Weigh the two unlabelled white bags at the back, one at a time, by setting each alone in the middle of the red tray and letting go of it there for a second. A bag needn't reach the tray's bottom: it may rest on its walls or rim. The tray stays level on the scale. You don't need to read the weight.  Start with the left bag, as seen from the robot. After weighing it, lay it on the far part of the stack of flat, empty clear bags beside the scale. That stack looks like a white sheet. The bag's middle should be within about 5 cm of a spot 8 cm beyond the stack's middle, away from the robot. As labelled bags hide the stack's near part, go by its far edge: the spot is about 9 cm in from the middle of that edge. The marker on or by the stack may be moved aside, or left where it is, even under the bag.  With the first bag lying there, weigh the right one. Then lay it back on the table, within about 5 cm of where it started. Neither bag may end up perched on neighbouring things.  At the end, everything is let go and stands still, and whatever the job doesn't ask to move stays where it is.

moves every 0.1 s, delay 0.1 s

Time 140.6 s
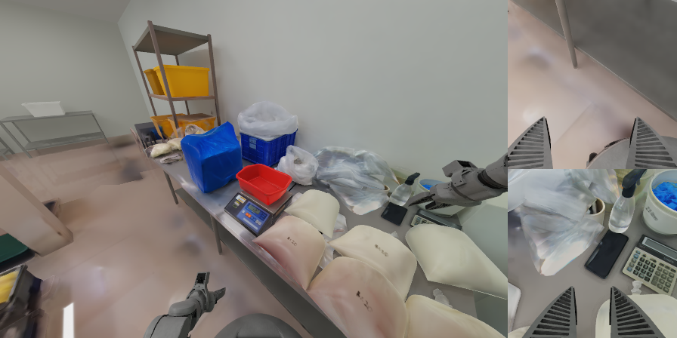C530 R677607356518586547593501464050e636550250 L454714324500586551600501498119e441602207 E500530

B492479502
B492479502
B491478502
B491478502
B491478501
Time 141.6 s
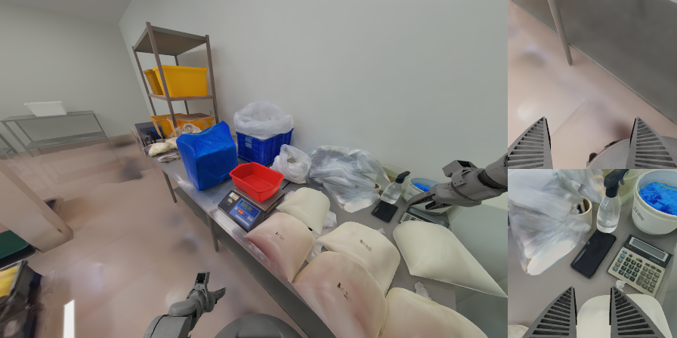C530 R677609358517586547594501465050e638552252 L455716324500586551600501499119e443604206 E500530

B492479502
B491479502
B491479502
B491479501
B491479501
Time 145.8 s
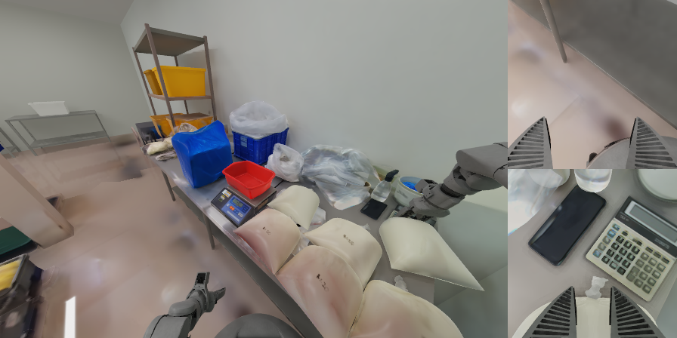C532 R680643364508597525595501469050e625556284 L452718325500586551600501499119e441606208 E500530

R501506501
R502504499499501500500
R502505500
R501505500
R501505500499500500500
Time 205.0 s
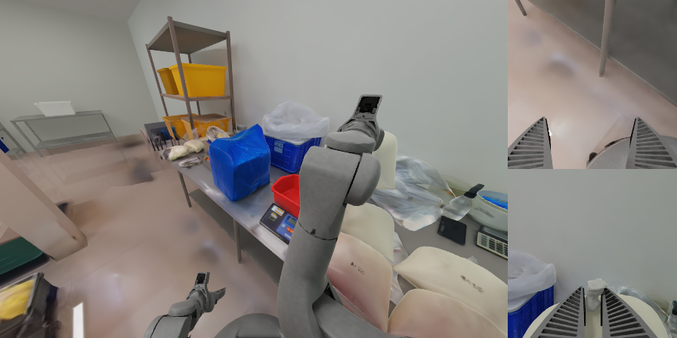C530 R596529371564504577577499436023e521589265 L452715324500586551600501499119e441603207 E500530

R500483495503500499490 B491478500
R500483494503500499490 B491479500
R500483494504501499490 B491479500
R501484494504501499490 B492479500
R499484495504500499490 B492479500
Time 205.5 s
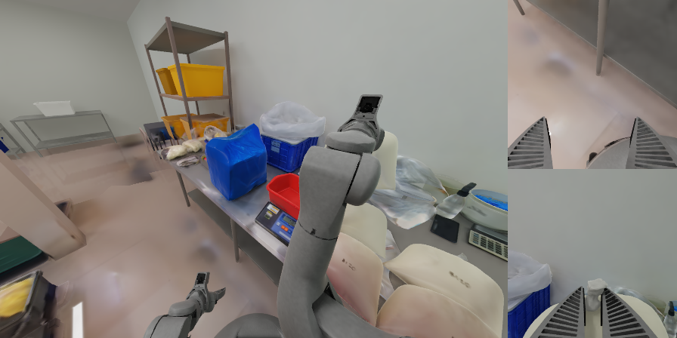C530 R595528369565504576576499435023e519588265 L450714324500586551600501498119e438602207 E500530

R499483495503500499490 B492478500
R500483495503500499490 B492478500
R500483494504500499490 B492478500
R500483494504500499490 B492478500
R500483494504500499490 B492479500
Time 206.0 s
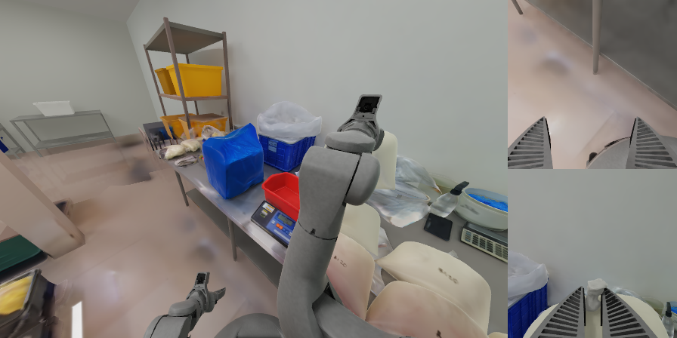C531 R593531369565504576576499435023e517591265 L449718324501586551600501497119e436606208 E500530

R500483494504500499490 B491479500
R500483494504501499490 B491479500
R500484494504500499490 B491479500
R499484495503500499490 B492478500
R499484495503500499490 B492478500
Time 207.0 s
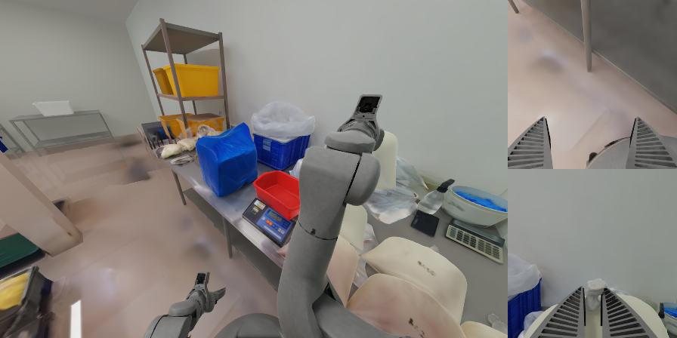C531 R594531368564504577577499436023e520591262 L451717321500586551600501499119e440606204 E500530

R500484494504500499490 B491479500
R499484495503500499490 B491479500
R499483495503500499490 B491478500
R500483495504500499490 B492478500
R500483494504501499490 B492478500
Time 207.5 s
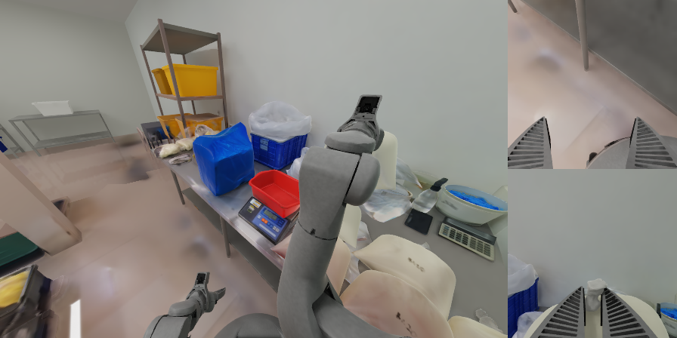C531 R595530370563504577577499437023e522590264 L452716322500586551600501499119e441604206 E500530

R500483494504501499490 B492478500
R500483494504500499490 B492479500
R499483495504500499490 B492479500
R499483495504500499490 B492479500
R500483494503500499490 B492479500
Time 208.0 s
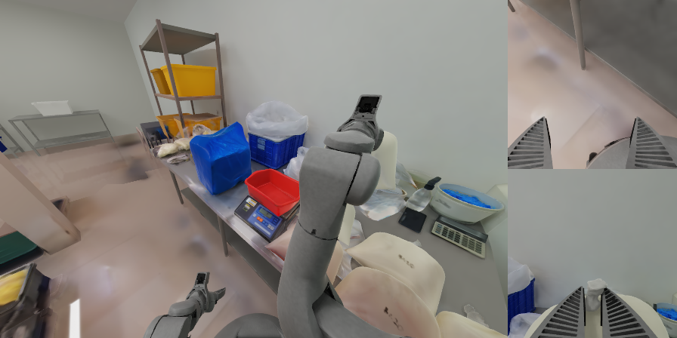C530 R596528368564504576576499435023e521588263 L452714322500586551600501498119e440602206 E500530

R499483495503500499490 B491478500
R500483494504500499490 B491478500
R500483494504500499490 B491478500
R499483495504500499490 B492478499
R499484495504500499490 B492479500
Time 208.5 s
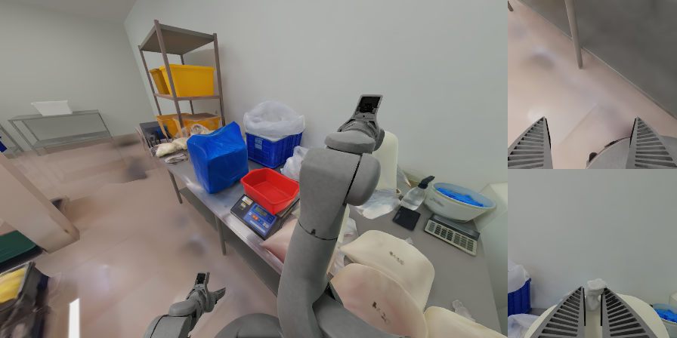C530 R594529371564504577577499436023e520590265 L450716324500586551600501499119e439604207 E500530

R499483495504500499490 B492479500
R499482495504500499490 B492479500
R500482494504500499490 B492479500
R500482494504500499490 B492478500
R500482494504500499490 B492478500
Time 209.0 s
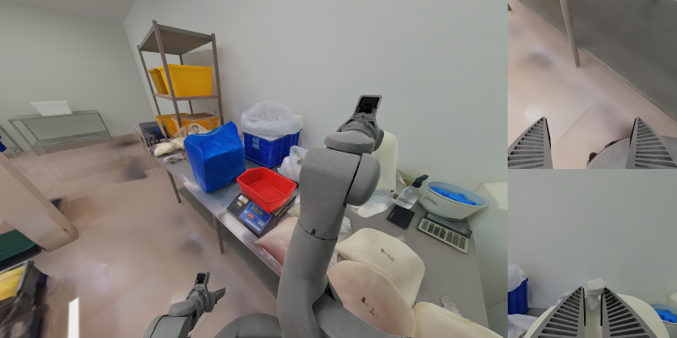C531 R594531372563504577577499437023e520591265 L451717324500586551600501499119e440605207 E500530

R501482494504501499490 B491478500
R501483494504501499490 B491478500
R500483494504500499490 B491479500
R499483495503500499490 B492479500
R500483495503500499490 B492479500
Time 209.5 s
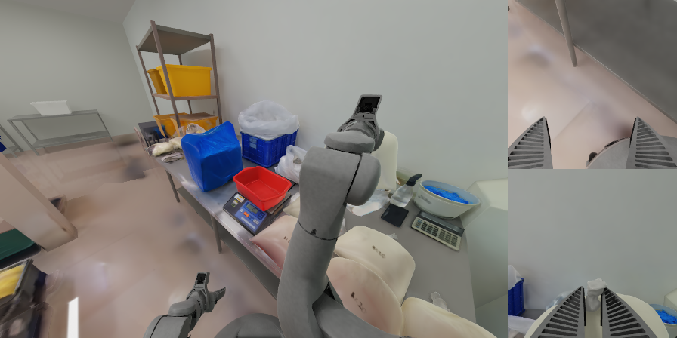C531 R594530369564504577577499436023e519591264 L450717323500586551600501498119e438605206 E500530

R501483493503501499490 B492479499
R500483494504500499490 B492478500
R500484494504500499490 B492478500
R499484495504500499490 B492478500
R499484495503500499490 B491478500
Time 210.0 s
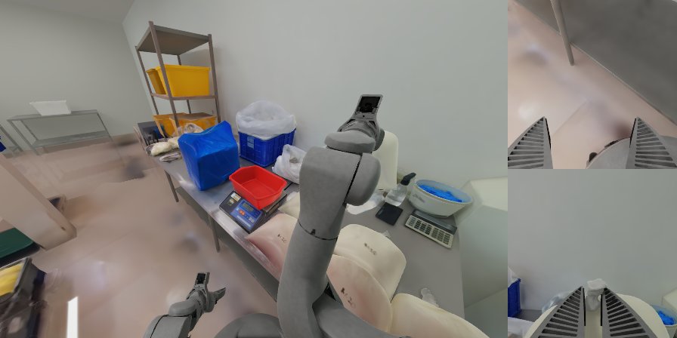C531 R593531373563504577577499437023e519590267 L449717326500586551600501499119e439605209 E500530

R500482494504500499490 B491479500
R500482494504500499490 B491479500
R500482494504500499490 B492479499
R500482494504501499490 B492479500
R501483494504501499490 B494483500
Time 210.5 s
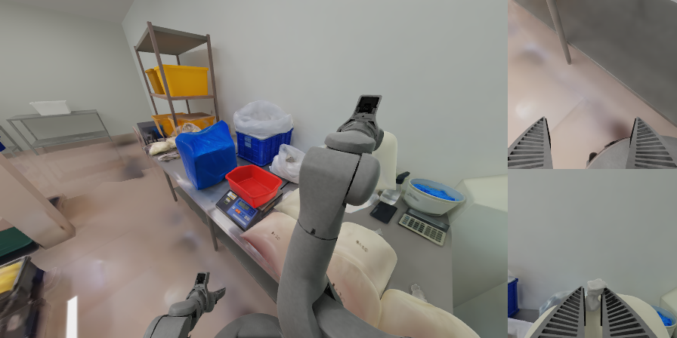C531 R591532369563504577577499437023e517592263 L448718321500586551600501499119e436606205 E500530

R500483494504500499490 B496488500
R498483496504499499490 B497492500
R499483495504500499490 B499495500
R501483494503501499490
R500483494503500499490
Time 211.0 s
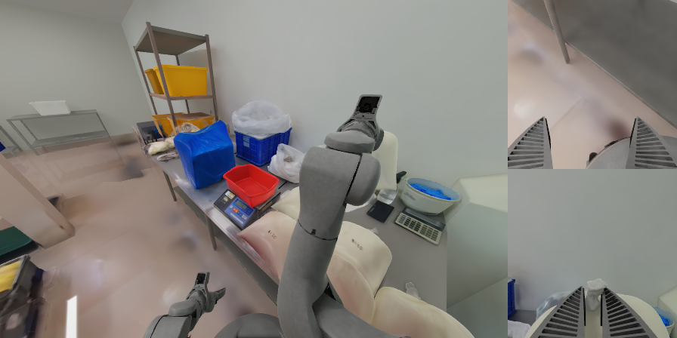C531 R597526377563504577578499437023e524587270 L454713328499586551600501500119e444601211 E500530

R500483495504500499490
R500484494504500499490
R500483494504500499490
R500484494504501499490
R500484494503501499490
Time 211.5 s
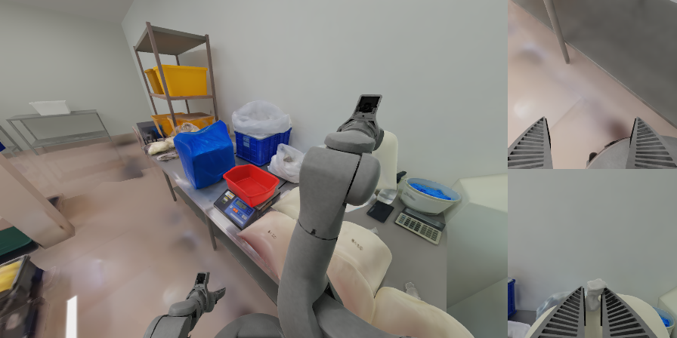C531 R597526377563504578578499437023e524587270 L454713328499586551600501500119e444601211 E500530

R500483494503500499490
R500482495504500499490
R500483494504500499490
R500483494504500499490
R500483494504500499490
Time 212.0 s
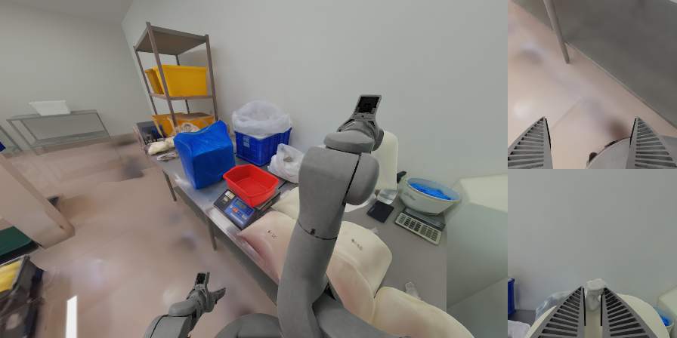C531 R597526377563504578578499437023e524587270 L454713328499586551600501500119e444601211 E500530

R501483494504500499490
R501483494504500499490
R501484494504501499490
R501484493504501499490
R501483494503500499490
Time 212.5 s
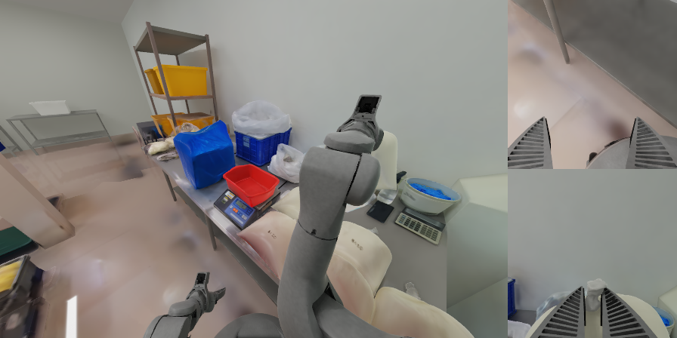C531 R597527377563504577578499437023e524587270 L454713328499586551600501500119e444601211 E500530

R500481494504500499490
R500482494504501499490
R500483494504501499490
R499483495504500499490
R498483496504499499490
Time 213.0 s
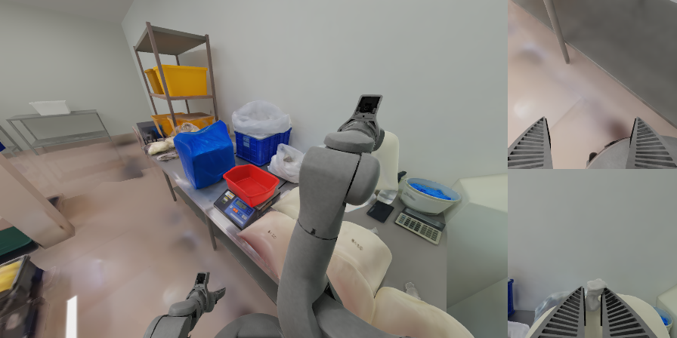C531 R597526376563504577577499437023e524587270 L454713328499586551600501500119e444601211 E500530

R499483495504500499490
R500483494503500499490
R501483494503500499490
R500483494504500499490
R499484495504500499490
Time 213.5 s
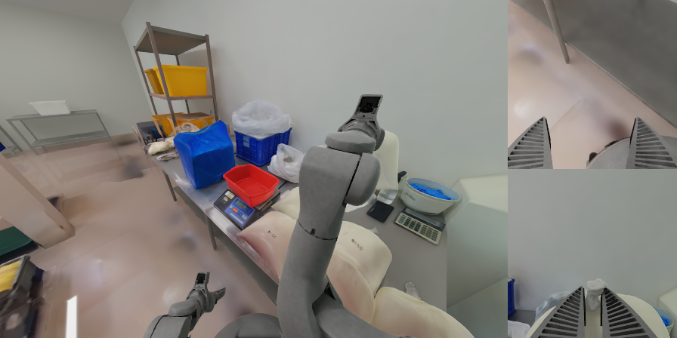C531 R597526377563504578578499437023e524587270 L454713328499586551600501500119e444601211 E500530

R500484495504500499490
R500483494504501499490
R500482494504501499490
R500482494504500499490
R499482495504500499490
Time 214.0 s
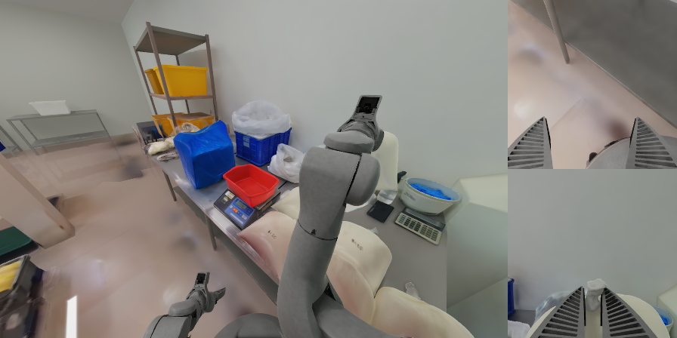C531 R597527377563504578578499437023e524587270 L454713328499586551600501500119e444601211 E500530

R500483494504500499490
R500483494504500499490
R500483494504500499490
R500483494503500499490
R500483494503500499490
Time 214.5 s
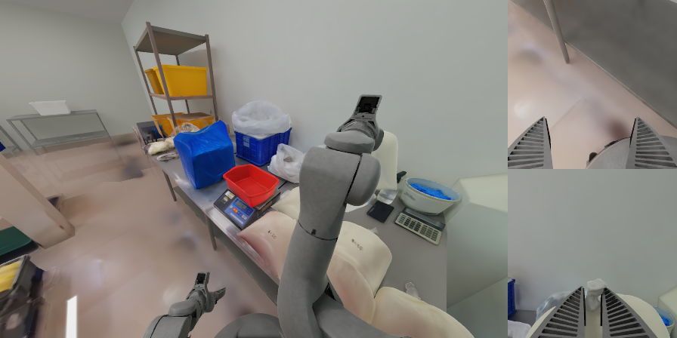C531 R597526377563504578578499437023e524587270 L454713328499586551600501500119e444601211 E500530

R500483494504501499490
R500483495504501499490
R499483495504500499490
R499483495504500499490
R499483495504500499490
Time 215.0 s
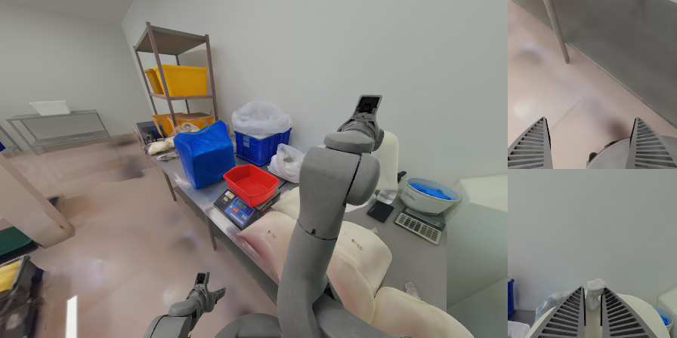C531 R597527377563504577577499437023e524587270 L454713328499586551600501500119e444601211 E500530

R505484494504500499490
R511486493504500499490
R517487491503501499490
R520488489503502498490
R518487491504502499490
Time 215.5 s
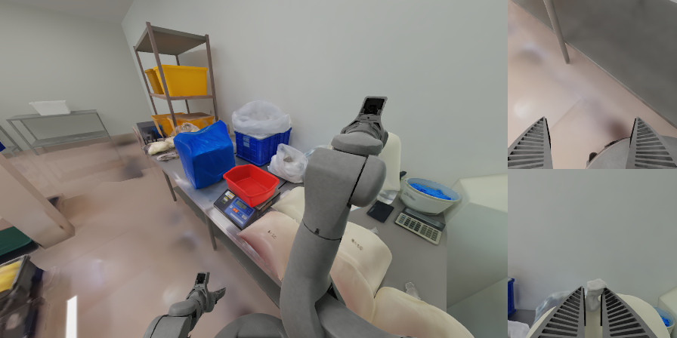C531 R602528376563504577577499437023e526588271 L454713328499586551600501500119e444601211 E500530

R514487493504501498490
R513484494505500498490
R510481494505500498490
R511479493505501497490
R513479493505501497490e500499499
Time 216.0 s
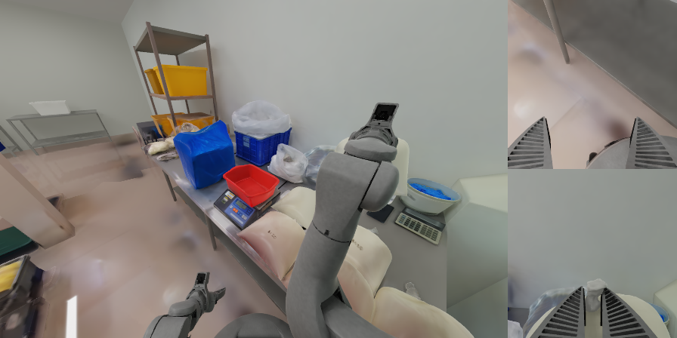C531 R607531376563506577577499436023e528589272 L454713328499586551600501500119e444601211 E500530

R517480492505501497490e501499499
R517475491506501496490
R516469492507501495490
R516469492507501495490
R515471493507501495490
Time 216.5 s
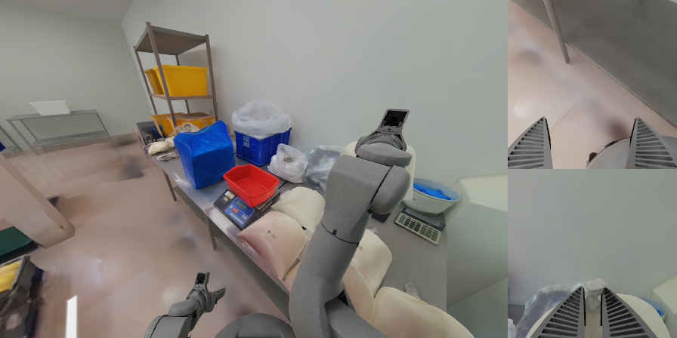C531 R615536374565508576576500435023e529590272 L454713328499586551600501500119e444601211 E500530

R509469495507500494490
R510469494507500494490
R514470493507500495490
R516470492506501495490
R515469493506501494490
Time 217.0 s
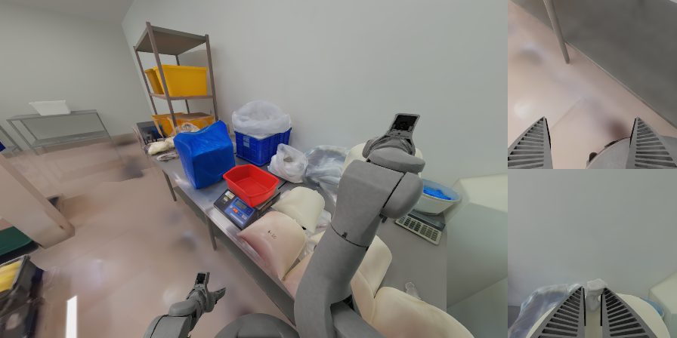C531 R621538374565508576576500435023e532591273 L454713328499586551600501500119e444601211 E500530

R515470493507501495490
R515470493507501495490
R515469493507500494490
R510468493506500494490
R509468493506500494490
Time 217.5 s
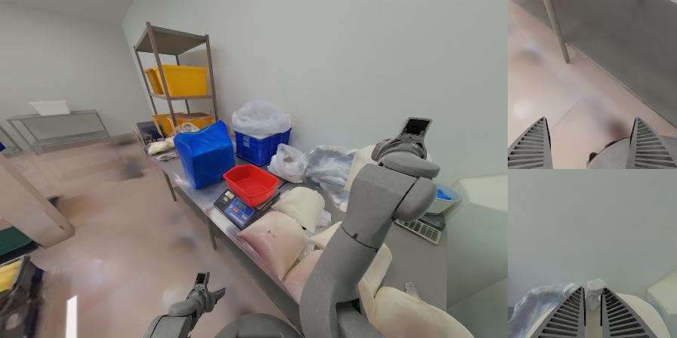C531 R628539373565507575576500435023e534592274 L454713328499586551600501500119e444601211 E500530

R512470493506500495490
R515471492506501495490
R516469492507501494490
R514467494507501494490
R513468493507501494490
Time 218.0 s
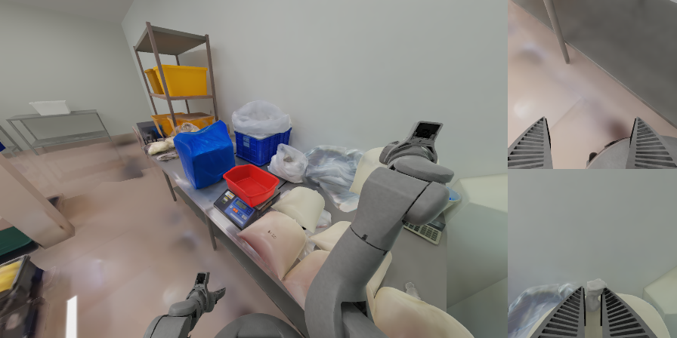C531 R634541372566507575575501434023e537593275 L454713328499586551600501500119e444601211 E500530

R514470493506501494490e510502503
R509468494506500494490e510503502
R510468493506500494490
R513472492506500495490
R514471493506501494490
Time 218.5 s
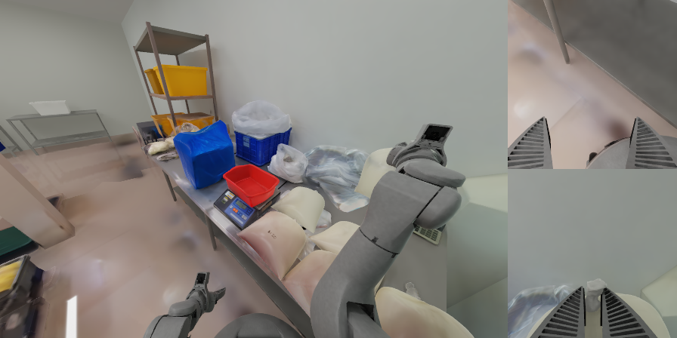C531 R641544372566507575575501434023e540594276 L454713328499586551600501500119e444601211 E500530

R513467493506501493490
R513467494506500494490e511502504
R513470494506500494490
R513471494506500494490
R508469495505500494490
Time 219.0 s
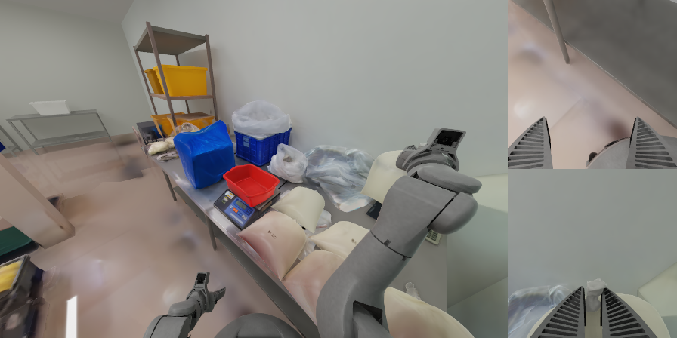C531 R648545371567506574574501433023e543596277 L454713328499586551600501500119e444601211 E500530

R506469491505500494490
R505471489505499494490
R508475485505499495490
R509474483505499494490
R507474484506499494490e509506491
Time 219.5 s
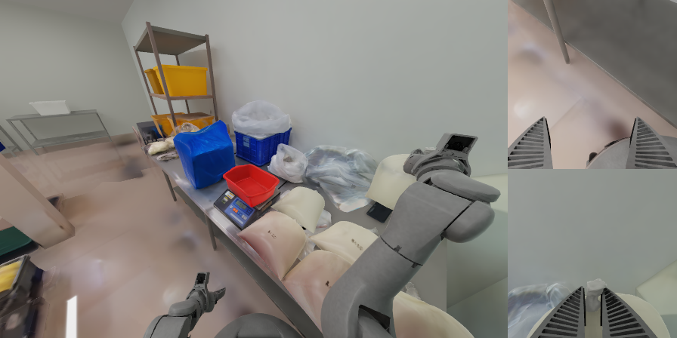C531 R652548367566507575575501434023e545597276 L454713328499586551600501500119e444601211 E500530

R506473486506499494490
R504468488505499493490
R506467486505500493490
R506470486505499494490
R507475485505499494490
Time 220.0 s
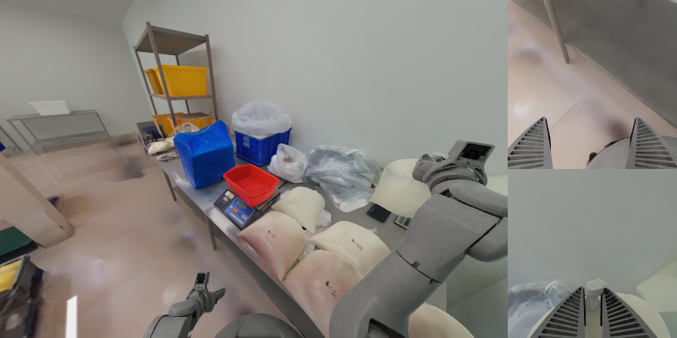C531 R656551363564508576576502435023e548599273 L454713328499586551600501500119e444601211 E500530

R506474485505499494490
R505473486505499493490
R505471486505498493490
R503469489505499493490e507503494
R503469489505499493490
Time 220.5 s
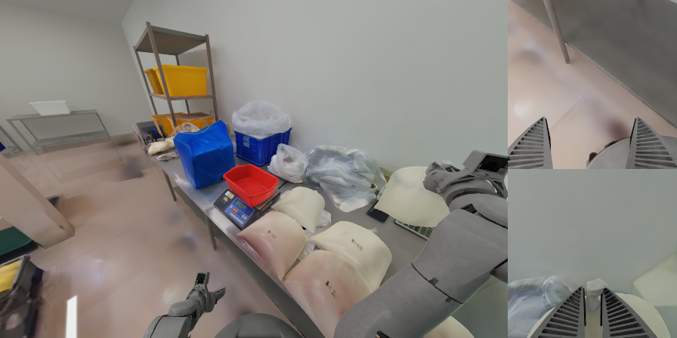C531 R660555358563508577577502436023e550601270 L454713328499586551600501500119e444601211 E500530

R504471488505498494490
R507473486505499494490
R507472486505499493490
R504472488505498493490e506503491
R503472489505498493490e508504490
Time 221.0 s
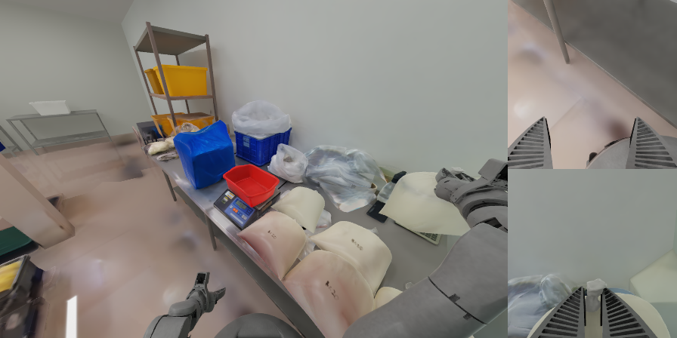C531 R664559353562509578578503438022e552602268 L454713328499586551600501500119e444601211 E500530

R502469490504499492490
R504469489504499492490
R505469488505499492490
R505471489505498493490
R504474490504498493490
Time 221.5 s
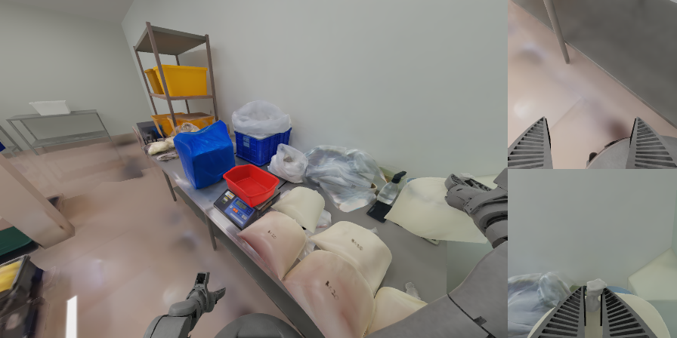C531 R668561348561509579579503439022e555604265 L454713328499586551600501500119e444601211 E500530

R503475491504498493490e509503491
R503474491504498493490e510504489
R502473493504498493490
R501476496503499493490
R497478500504498492490
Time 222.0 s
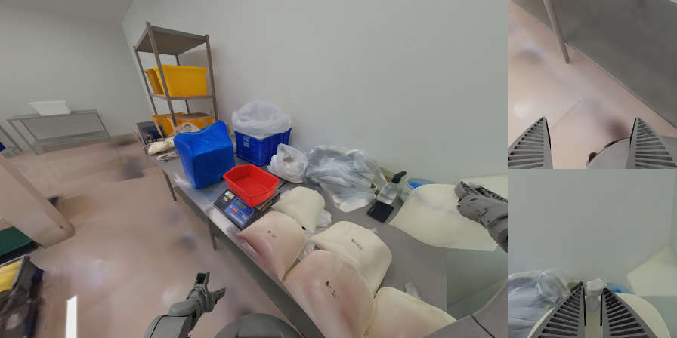C531 R671565344560510580580503440022e556605261 L454713328499586551600501500119e444601211 E500530

R496482501504498493490
R497484499504498494490e497502482
R498484498504499494490e500503478
R498483498503499492490
R499481498503499492490
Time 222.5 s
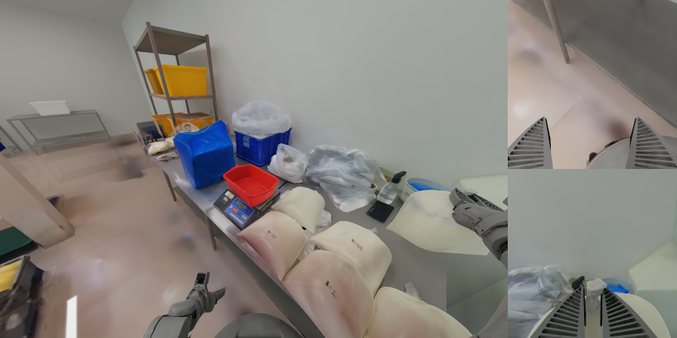C531 R671573344559510580581503441022e554606254 L454713328499586551600501500119e444601211 E500530

R498480500504498493490
R497480501505498493490e501501481
R497480501505498493490e503502476
R498481500504499493490
R499480500504499493490
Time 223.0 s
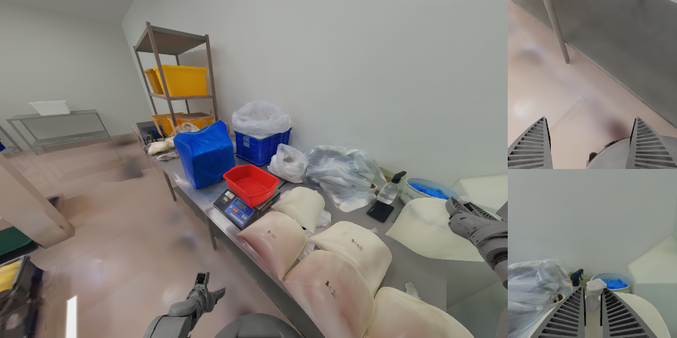C531 R672581343558512581581503442022e553606246 L454713328499586551600501500119e444601211 E500530

R498478501504498493490e504500480
R497478502505498493490e507501476
R497478502505498493490
R498478501505499493490
R498478502505499494490e506499480
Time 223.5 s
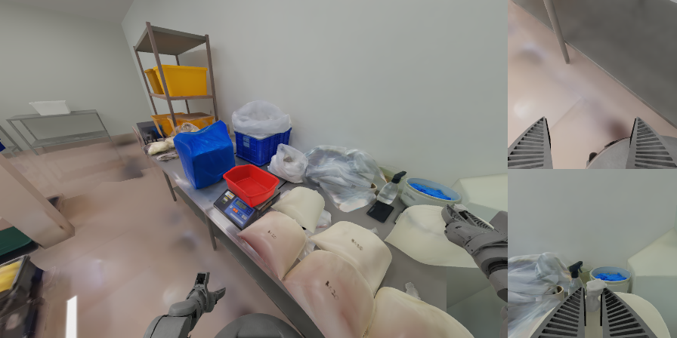C531 R672588342557513581582502442022e553606238 L454713328499586551600501500119e444601211 E500530

R498478502505498494490e509499475
R499482502504498493490
R500487500503499494490
R501490500503499496490e507498480
R503494499502500497490e512498477
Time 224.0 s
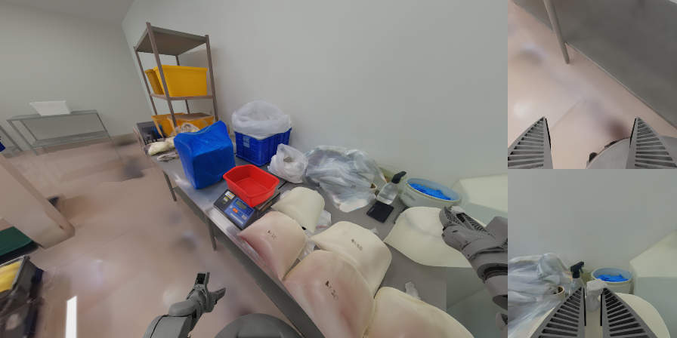C530 R672589342556509583583502444022e555605231 L454712328499586551600501500119e444601211 E500530

R505498499501500497490
R507502498
R508506498501500499490e511498486
R505505498e513498483
R503507499
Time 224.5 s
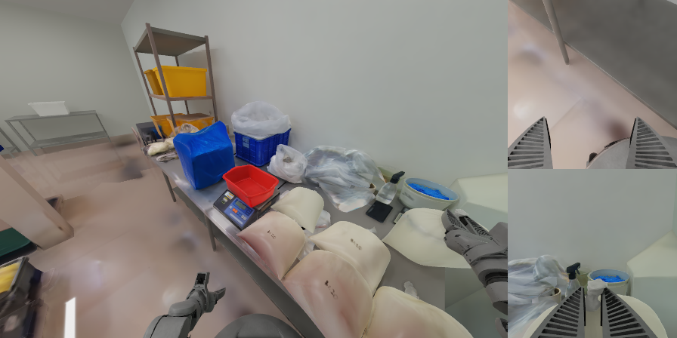C530 R671592337557507582582502443023e553605222 L449713327500586551600501499119e438601210 E500530

R502509501499499500490
R503512502
R503515502e511498488
R500512503499498501490e512497486
R499506508497498501490
